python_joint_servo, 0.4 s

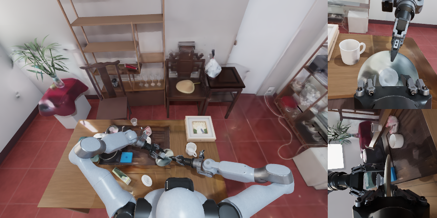R joints -151 -26 84 125 158 -2 -12, 375 14 188, 35 86 -37, -17 -33 -93, 14. L joints 122 48 -56 -96 -83 -15 51, 394 65 183, -21 -78 -58, -98 13 18, 57. Camera -55 37 1254, 65 2 -76, 1 -100 -2
right.servo_j([-2.640, -0.459, 1.460, 2.175, 2.758, -0.041, -0.201])
right.gripper.move(0.014)
left.servo_j([2.128, 0.839, -0.979, -1.670, -1.448, -0.264, 0.892])
left.gripper.move(0.057)

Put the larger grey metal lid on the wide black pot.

right.servo_j([-2.640, -0.459, 1.460, 2.175, 2.758, -0.042, -0.201])
right.gripper.move(0.000)
left.gripper.move(0.028)
